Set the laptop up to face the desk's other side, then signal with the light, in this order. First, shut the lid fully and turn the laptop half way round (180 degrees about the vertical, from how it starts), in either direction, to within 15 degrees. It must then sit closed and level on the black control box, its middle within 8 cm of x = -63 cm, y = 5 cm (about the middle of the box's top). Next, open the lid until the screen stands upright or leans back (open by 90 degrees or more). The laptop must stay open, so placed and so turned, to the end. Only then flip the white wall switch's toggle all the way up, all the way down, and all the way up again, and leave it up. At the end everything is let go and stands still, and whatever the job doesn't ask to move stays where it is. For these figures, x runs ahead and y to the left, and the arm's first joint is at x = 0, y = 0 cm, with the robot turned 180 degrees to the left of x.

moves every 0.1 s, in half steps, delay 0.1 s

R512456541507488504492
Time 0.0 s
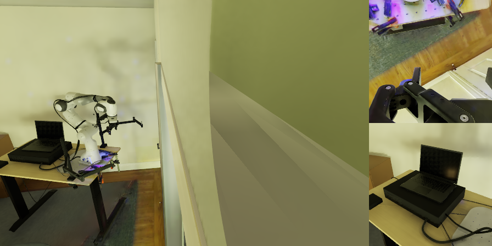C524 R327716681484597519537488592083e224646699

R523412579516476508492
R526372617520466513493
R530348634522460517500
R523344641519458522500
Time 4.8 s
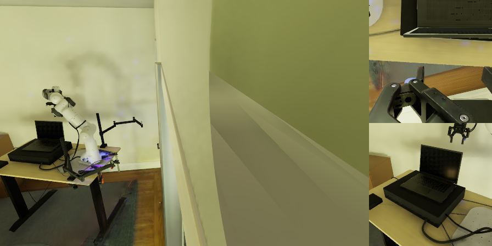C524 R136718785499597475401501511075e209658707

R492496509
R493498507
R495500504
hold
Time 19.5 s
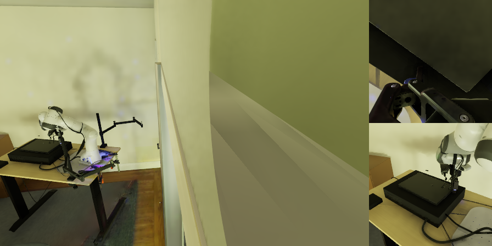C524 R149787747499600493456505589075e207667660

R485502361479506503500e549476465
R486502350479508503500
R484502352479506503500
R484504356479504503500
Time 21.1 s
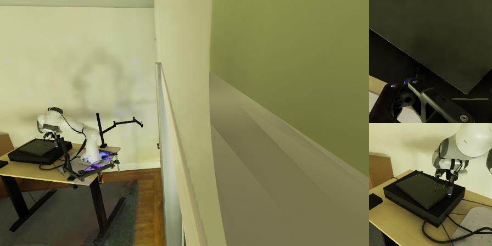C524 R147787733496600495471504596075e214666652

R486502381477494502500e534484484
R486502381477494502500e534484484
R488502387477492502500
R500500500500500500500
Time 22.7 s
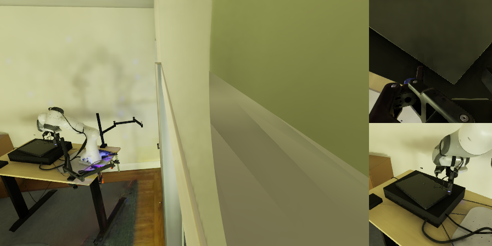C524 R147779734494600497473501596075e217665650

R479396481497466491500
R446432472498436484500
R421460468500412481500
R402480467501394479500
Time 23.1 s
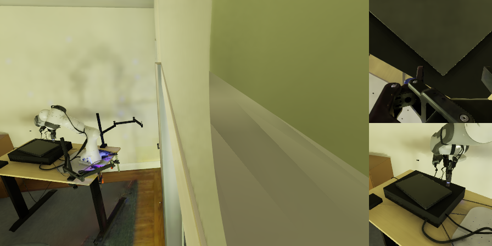C524 R139765732498600498452501588075e219662652

R393490471501386477500
R390492474502384475500
R390490479502382475500
R389488480505382474500
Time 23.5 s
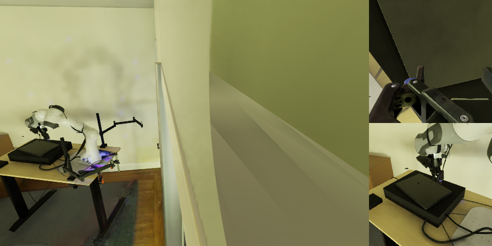C524 R124765727506600501416504555075e213664657

R389488483507382474500e424562532
R390492486510382473500
R389498487513382473500
R388502489519382479500
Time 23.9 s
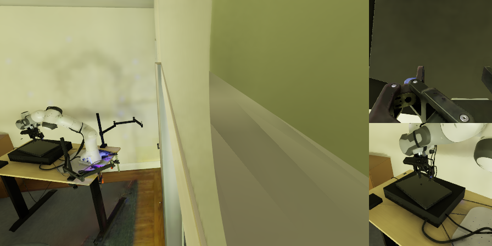C524 R107763722510599508400510500075e204669663

R387502491523382486500
R387500491524382492500
R380498491527380499500
R378496490526380500500
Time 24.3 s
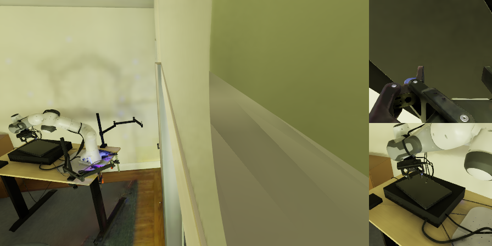C524 R090764719504598521417515447075e198676665

R378496490528380501500
R378496490528382501500
R376496489527382503500
R376498489527382503500
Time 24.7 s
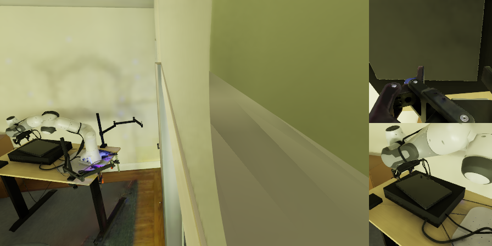C524 R072764715485595528459519411075e195680666

R376498489527384503500e463544543
R397514493524402504500e465546539
R418530494521418501500
R448550495513446502500
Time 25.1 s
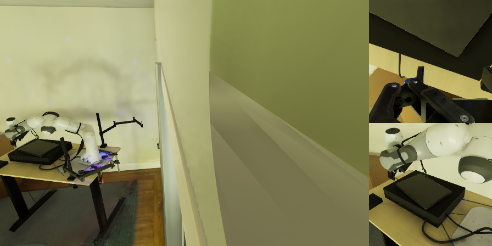C524 R056764713468592524507528404075e191684671

R472562499510468499500
R488562500507482500500
R494556498507488500500
R497548498504490501500
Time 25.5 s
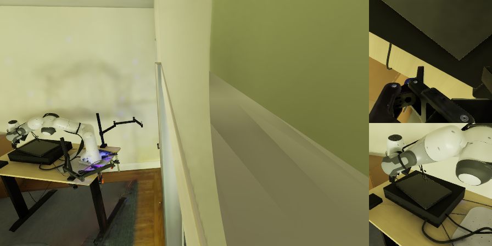C524 R053773713464591522521531407075e189689673

R500542500504492501500
R502536501504492501500
R505534503504492501500
R504524501503492499500
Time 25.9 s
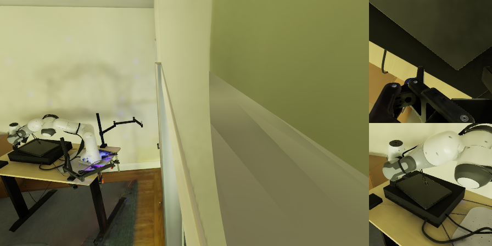C524 R052779713463590522522531408075e188691673

R503516499504492498500
R503508499504492498500
R501504498503492499500
R501504498503494499500
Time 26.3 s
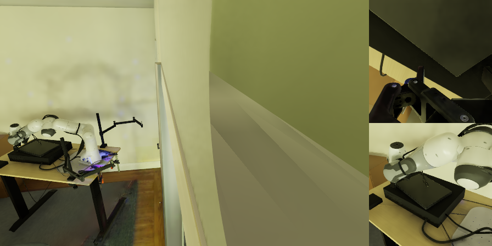C524 R053781714464590522522531408075e187692673

R501504498503494499500
R502504497503494499500
R501504498
R501504498
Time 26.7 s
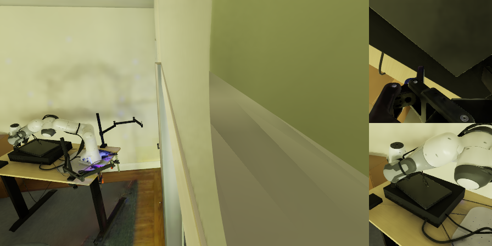C524 R053781714463590522524532408075e187692673

hold
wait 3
R503500502
R506504509
R509506515
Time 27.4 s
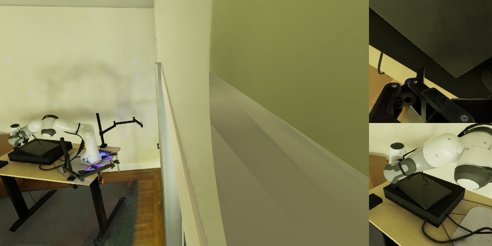C524 R053781714463590522525533409075e187692673

R513508520
R514506523
R515504524
R521508530502502497500
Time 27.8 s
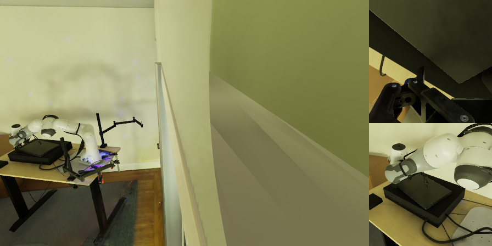C524 R053782715462590522525533409075e187692673

R527510539503502495500
R531512548504504493500
R534514558504504493500
R540516574507506493500
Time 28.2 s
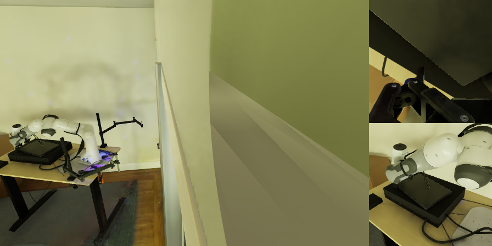C524 R054782717462590523524533409075e188692673

R545518589508506491500
R549518604509512489500
R551520616509516489500
R555522629509520489500
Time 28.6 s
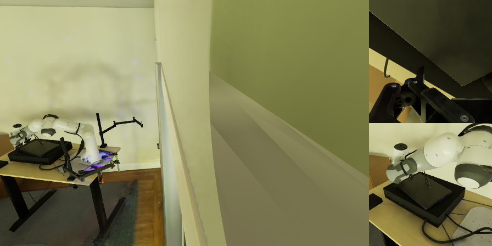C524 R054782719461589523522533408075e188691674

R556522634509522489500
R558524635510524488500
R559524634509526487500
R561526630509526487500
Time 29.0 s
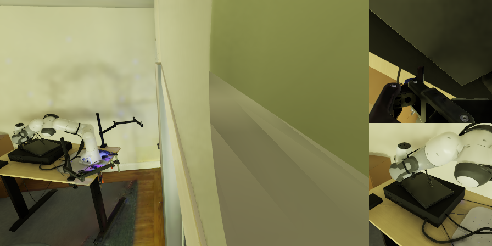C524 R056782726462589525516533407075e187691675

R565528635510528485500e491512521
R568528635510526485500
R568530635510524485500
R568530623510524485500
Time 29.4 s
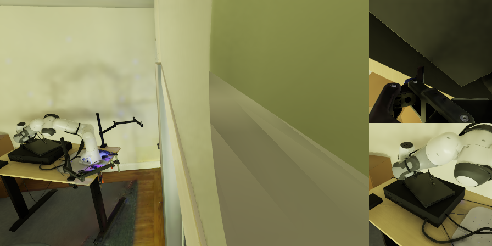C524 R058782734464589528509533406075e187691676

R570532617508526484500e492512516
R578534629508530484500
R574534622508524484500
R572532613508522484500
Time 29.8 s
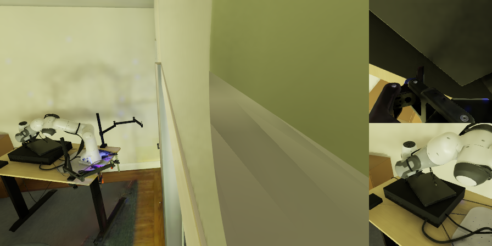C524 R061782739466589530503533405075e187692677

R580534623508526484500e492514519
R581536622508526484500
R578532618509526482500
R587536630509530482500e491514521
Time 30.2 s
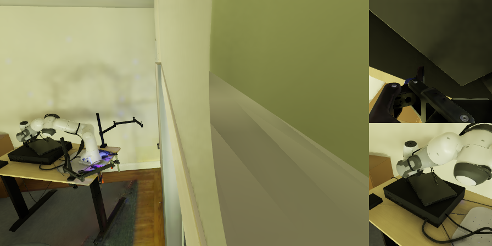C524 R062782743467589531498532405075e187692678

R588536629509528482500
R583534618508524481500
R585536615508524481500e492512519
R583536614508524481500
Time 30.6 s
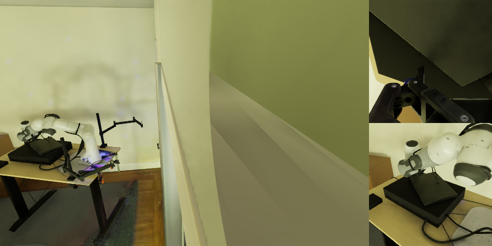C524 R064782747468589532494532405075e186692678

R585536615508524481500e492514519
R585536615508524481500
R588536617509524479500
R584536605508524481500
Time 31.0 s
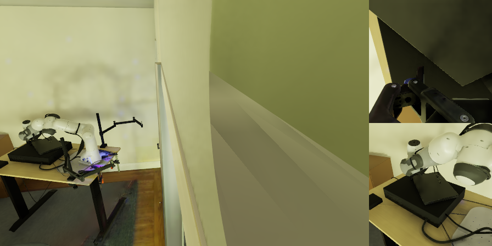C524 R067783753471589534488532406075e186692679

R583532597508526481500
R593534610508532481500e493514515
R591534607508530481500
R590534599508526481500
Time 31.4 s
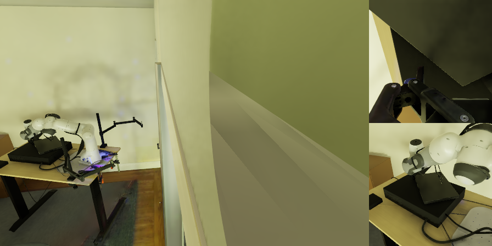C524 R070783758473589536482532407075e186692680

R591534595506524480500
R595534595506526480500
R602536600506528480500e494512513
R604536601506526480500
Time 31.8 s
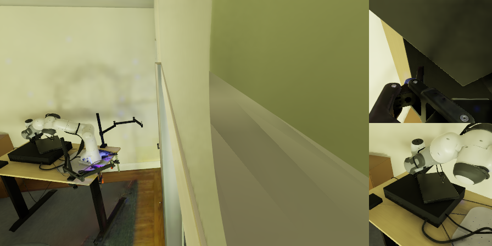C524 R073783762475589537476531408075e186692680

R603536598506526480500
R603536591506526480500
R604536586506526480500
R616538597504532479500e495510511
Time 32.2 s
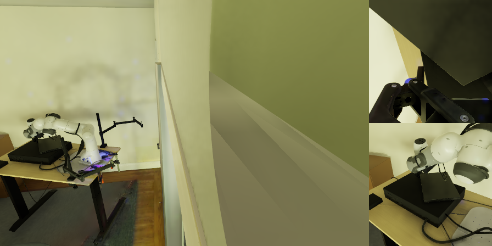C524 R076783767478590539470531410075e186692681

R616540597504530479500
R611540589504526479500e496510509
R611540589504526479500
R609540583505524477500
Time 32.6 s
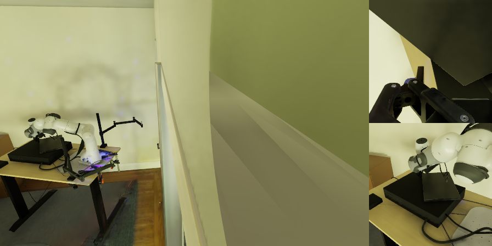C524 R080783771480590540465531412075e186692681

R602538574504524479500
R605536570504526479500
R619538582503530478500e496508507
R620540580503530478500
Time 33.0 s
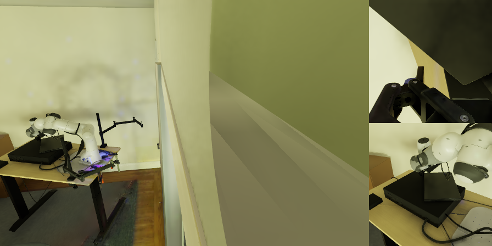C524 R083783775482590541460531414075e186692682

R622542580503526478500
R620544576503526478500e496508507
R620546576503524478500
R621546574504524476500e496508509
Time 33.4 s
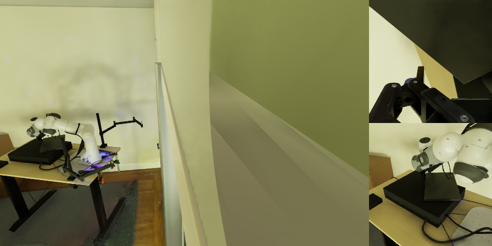C524 R085783777483589541458531415075e186691682

R615544572503524478500
R627550576500526474500e495508511
R626548582502526475500
R500500500500500500500
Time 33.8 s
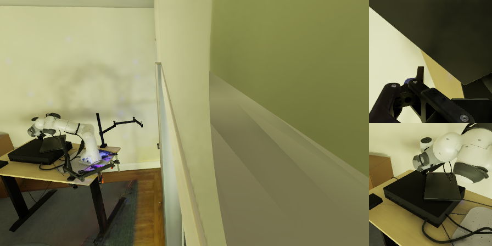C524 R087783779483589542455531416075e186691681

R500500500
R504500505
R503500507
R496466502
R490432501
R517422511495476492500
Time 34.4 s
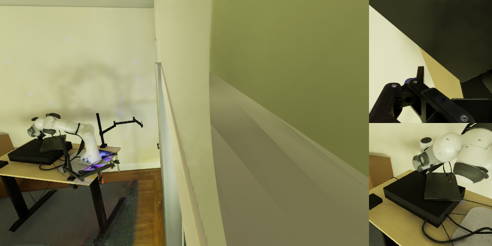C524 R086782779482589542455531416075e186690682

R548426517489450483500
R591450528480426472500
R621470538473410468500
R634484537470400466500
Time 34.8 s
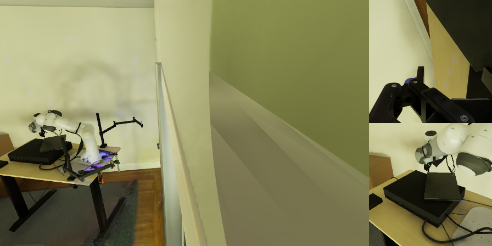C524 R091773784480590538479534408075e189683685

R635486531467396467500
R632482524469392468500
R629480522470390466500
R625480524471392467500
